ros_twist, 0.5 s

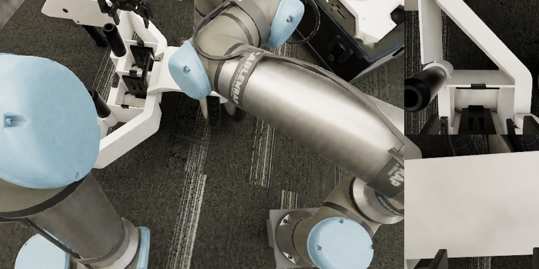R 450 -52 387, 0 0 -100, -18 -98 0, 87. L 638 170 361, 0 0 -100, -16 -99 0, 87. Camera 81 -8 945, 31 -3 -95, -4 -100 2

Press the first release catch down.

right_twist: {linear: {x: 0.000, y: 0.000, z: -0.008}, angular: {x: 0.00, y: 0.00, z: 0.00}}
right_gripper: {position: 0.006}
left_twist: {linear: {x: 0.001, y: 0.002, z: -0.033}, angular: {x: 0.00, y: 0.00, z: 0.00}}
left_gripper: {position: 0.005}
